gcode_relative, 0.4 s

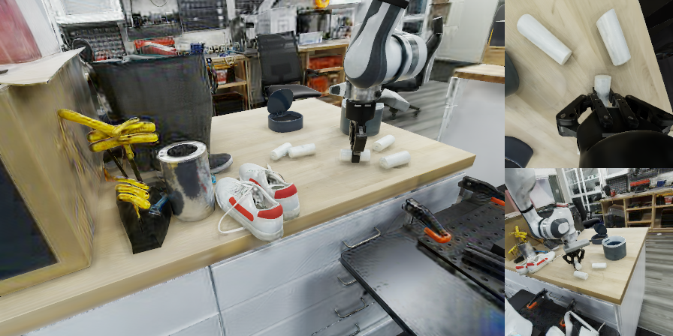R 444 30 17, -2 1 -100, -81 58 2, 30. Camera -93 570 383, 82 -33 -48, -41 -91 -7

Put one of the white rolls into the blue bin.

G91 G1 X24.5 Y-25.2 Z60.5 A-0.2 B0.1 C-9.1 S0.0
